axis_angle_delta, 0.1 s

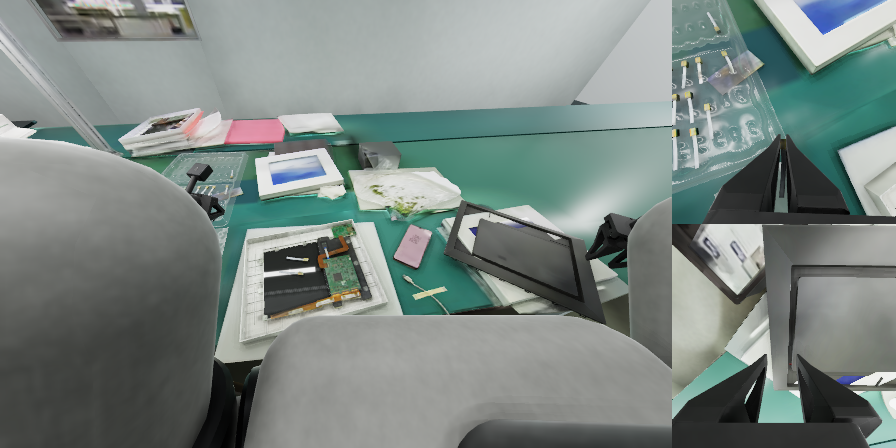R 301 -519 87, 2 -1 -100, 54 84 0, 35. L 489 399 55, 61 -20 -77, -28 -96 3, 6. Base. Camera 62 60 447, 69 0 -72, 0 -100 0

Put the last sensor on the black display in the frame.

right position: 0.0 0.0 0.0; rotation: -0.88 0.33 0.35 0.1
left position: -2.9 -3.2 0.3; rotation: 0.01 -0.04 -1.00 10.2; gripper: 0.1
base: 0.0 0.0 0.0
